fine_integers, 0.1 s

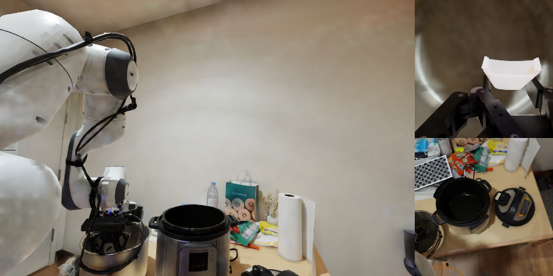R 451 276 63, 0 0 -100, -53 85 0, 47. Camera -31 -299 487, 92 38 8, 37 -93 4
45116,27577,6250,8660,-30147,53,4683

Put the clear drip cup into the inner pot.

46007,27807,4951,8636,-30160,112,1031
